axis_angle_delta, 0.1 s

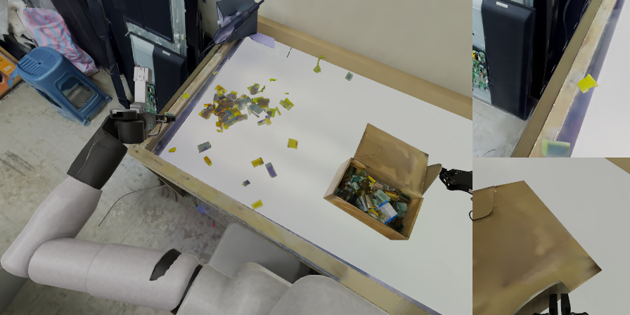R 595 -299 100, 49 58 -65, 76 -65 0, 3. L 348 598 45, 51 25 -82, 43 -90 -1, 59. Camera 108 162 747, 31 17 -94, 49 -87 1

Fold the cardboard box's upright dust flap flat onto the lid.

right position: 0.2 1.4 0.2; rotation: 0.19 -0.80 0.56 0.2; gripper: 0.1
left position: 0.7 0.3 -0.3; rotation: -0.21 -0.04 -0.98 0.5; gripper: 5.9
